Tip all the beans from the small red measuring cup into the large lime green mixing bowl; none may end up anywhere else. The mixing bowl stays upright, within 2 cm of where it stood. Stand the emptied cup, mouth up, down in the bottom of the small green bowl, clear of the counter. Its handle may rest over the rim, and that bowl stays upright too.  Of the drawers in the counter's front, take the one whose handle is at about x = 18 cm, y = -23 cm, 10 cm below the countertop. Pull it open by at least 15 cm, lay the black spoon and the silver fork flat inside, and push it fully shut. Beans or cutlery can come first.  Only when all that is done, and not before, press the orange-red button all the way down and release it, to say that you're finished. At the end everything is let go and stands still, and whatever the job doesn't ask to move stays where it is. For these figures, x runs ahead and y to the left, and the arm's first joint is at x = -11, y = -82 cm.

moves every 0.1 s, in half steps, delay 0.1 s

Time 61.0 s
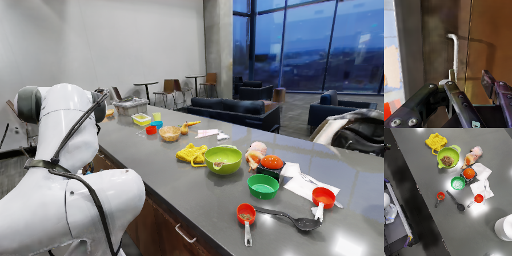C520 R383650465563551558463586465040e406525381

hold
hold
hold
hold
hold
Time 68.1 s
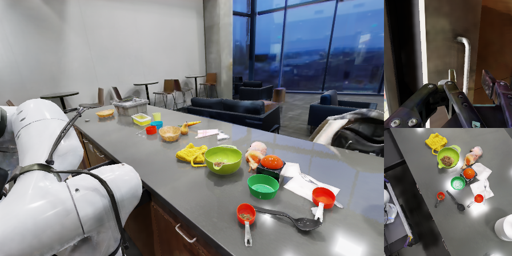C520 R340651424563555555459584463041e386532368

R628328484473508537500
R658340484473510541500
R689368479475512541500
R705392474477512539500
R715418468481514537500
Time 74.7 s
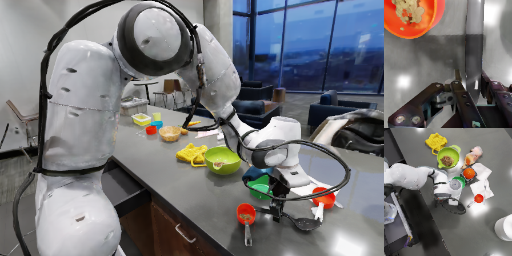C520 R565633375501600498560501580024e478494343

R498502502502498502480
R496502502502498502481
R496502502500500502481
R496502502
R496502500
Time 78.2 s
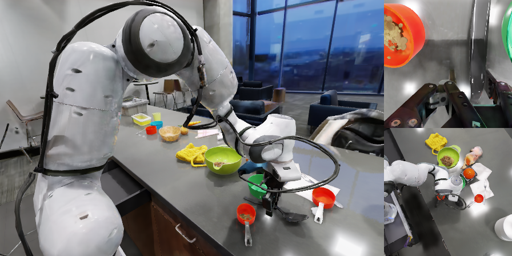C520 R563633382498600498566503575040e478495346

R512498510504504496462
R510500510504504496471
R508500508502502496480
R506500504502502498482
R504502502500502498482
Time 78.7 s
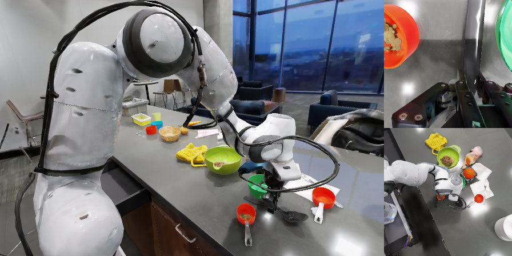C520 R564632383499600500567501574018e478495346

R502502498500502500482
hold
hold
hold
hold
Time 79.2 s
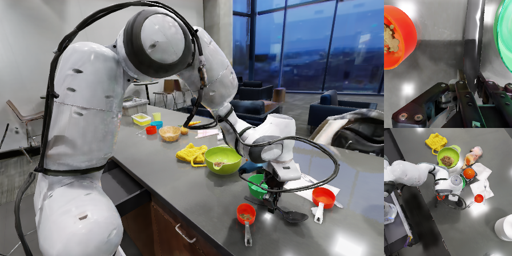C520 R564633383499600500568500573018e478495345

R492484492
R482466482
R481432479
R479400479
R477384479
R473380479
R473412481
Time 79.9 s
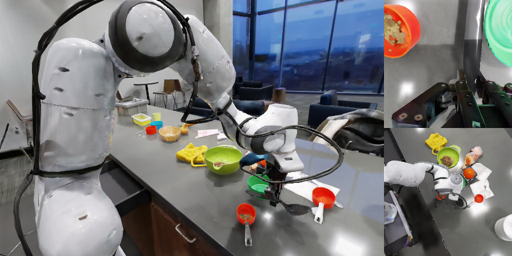C520 R565622383501600501568499573018e475492342

R472446483
R474474483
R474490483496498504490
R476494483494498504490
R480492487
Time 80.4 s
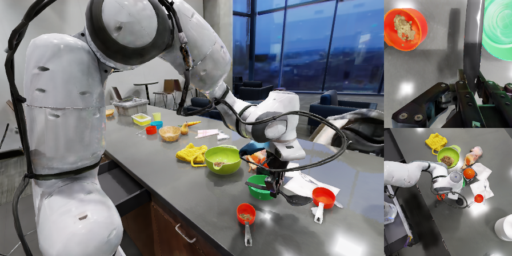C520 R564615382500600501568499573018e470488338

R486488494
R490490498
R496492500
hold
hold
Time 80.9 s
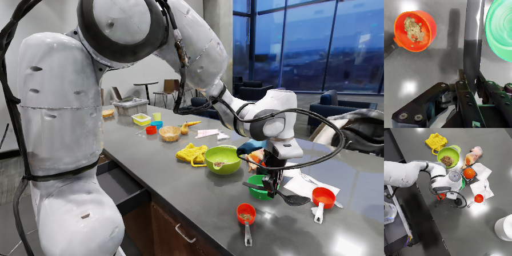C520 R561613380499600499568501574018e469487337

R504504500
R502504500
R504504500
R504504500
R504504502
R504504502
R504504502
R504504502
R504504502
R504502502
R504502502
R504500502
R506500502
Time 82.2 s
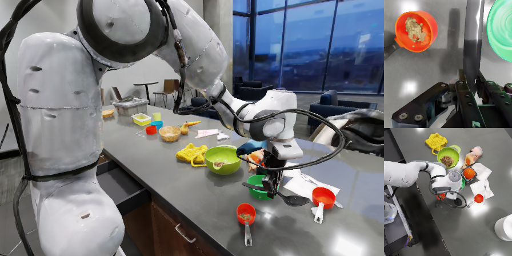C520 R561613380499600499568501574018e468487336

R506498502
R482486512502488498490
R457474523502476498490
R409458542502454498490
R364444554502436500490
R324444561502424502490
R300450561504416502490
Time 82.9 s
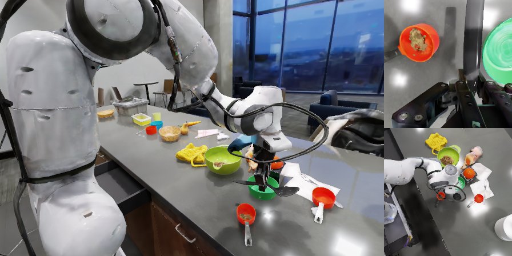C520 R553610388500600498552501586018e464485334

R292464556504414502490
R290478552502412502490
R293486550502412502490
R299490551502412500490
R303492551502412500490
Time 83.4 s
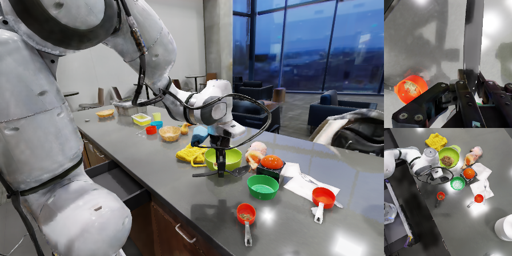C520 R517606404500600499502501600018e450481325

R309492551502412500490
R312494555502412500490
R314498557502412502490
R314502561504414502490
R316504563504414504490
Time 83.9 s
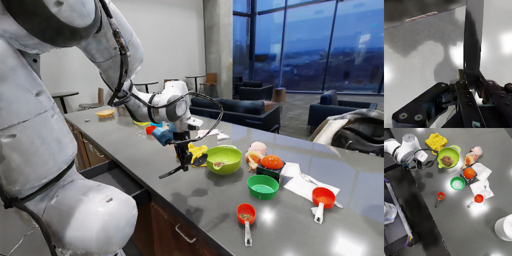C520 R482605417502600498450503587018e443480322

R318510567504414504490
R322516573502414504490
R324522581502414504490
R323526589500414506490
R325532595500414506490
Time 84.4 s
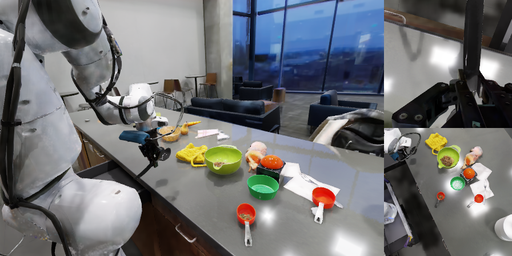C520 R447607430503600499413503549018e440481327

R327536599500414506490
R327540601500414504490
R329542603500414504490
R329542605500414502490
R327542605498414502490
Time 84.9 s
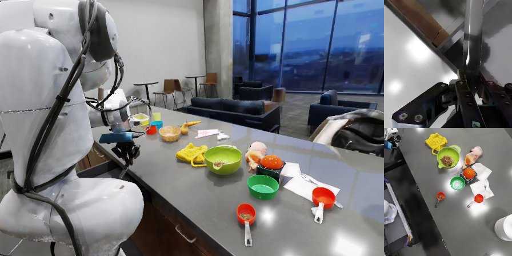C520 R414612445502600500400502499018e437485345

R327542605498414502490
R327544603496414502490
R339566596496420502490
R353586590494426502490
R390620571494444500490
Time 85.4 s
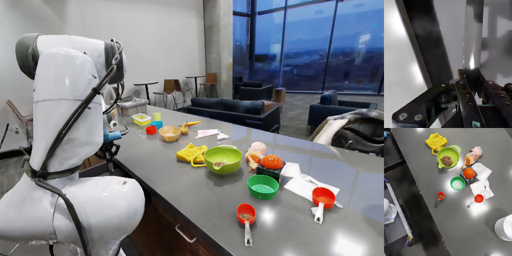C520 R383619461501600503413502450018e432498366

R422646556494458500490
R455662539496474500490
R477668531498484502490
R487646528500490502490
R489624524502492502490
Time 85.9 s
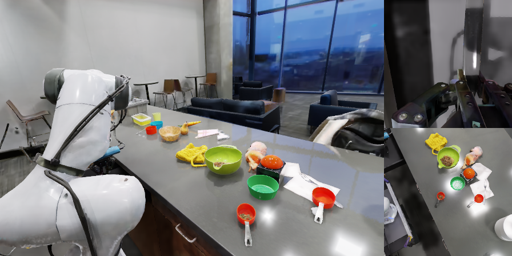C520 R371646467501600499424500435018e426516384

R489592522504492502490
R489572520504492502490
R492542516504494500490
R492520514504494500490
R494504514504494500490
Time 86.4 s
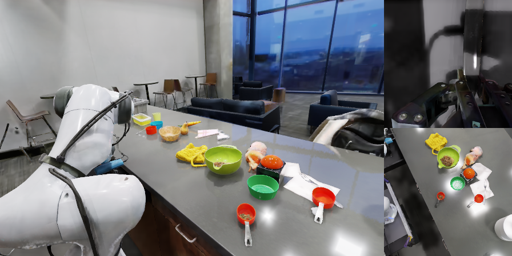C520 R371663469501600498425499434018e424528390

R494496512504494500490
R496496510504494500490
R498498508504494500490
R498500506
hold
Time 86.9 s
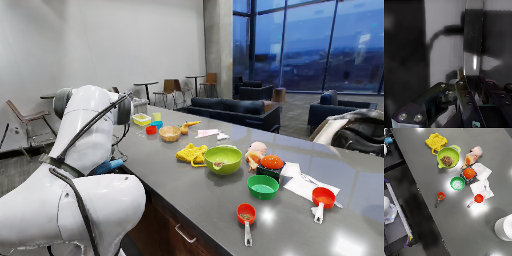C520 R370663470501600500426500433018e423529390

hold
hold
hold
hold
hold
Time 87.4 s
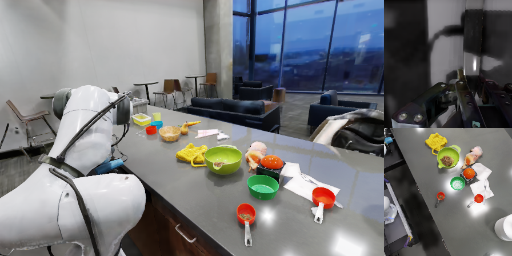C520 R370663471501600501427501432018e423529390

hold
R500498498498502500518
R500498498498502500518
R500498498498502500518
R500498498498502500510
hold
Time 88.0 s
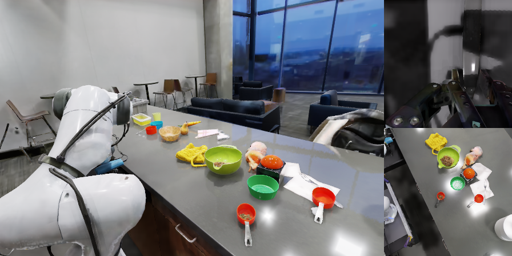C520 R370663471501600501427501432035e423529390

hold
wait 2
R500500496
R502500496
hold
hold
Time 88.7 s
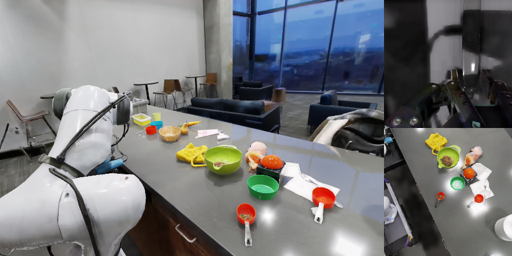C520 R370663470501600500427501432036e423529390

R500466498
R500432498
R500380498
R500336496
R518310482
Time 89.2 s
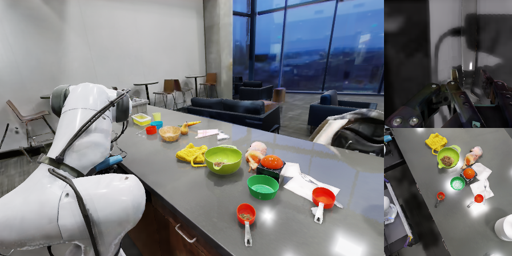C520 R369655472501600500426501433036e423524388

R539304467502500500500
R574316444502502498500
R600330425502506498500
R631356408502506496500
R651374396502508496500
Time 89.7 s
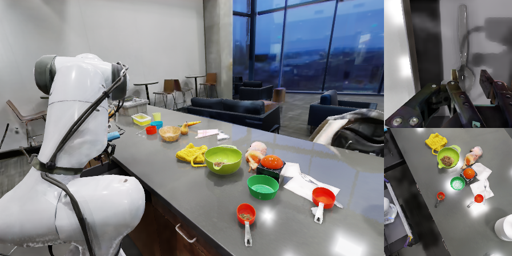C520 R375621470500600501423501436036e429505374

R673410389502508496500
R685438385502508496500
R691466383504508496500
R691482387506508496500
R691490393508510496500
